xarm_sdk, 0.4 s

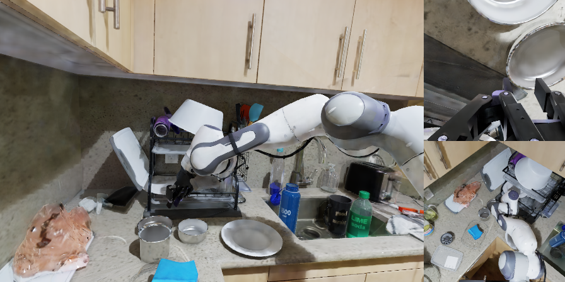R 799 -41 94, 36 18 -91, -4 98 18, 32. Camera 189 502 494, 62 -77 -17, -77 -63 6
arm.set_servo_cartesian([799.1, -41.2, 93.5, 168.9, 21.2, 178.0])
arm.set_gripper_position(314)

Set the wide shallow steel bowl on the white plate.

arm.set_servo_cartesian([801.4, -41.0, 76.4, 166.5, 19.3, 175.6])
arm.set_gripper_position(319)
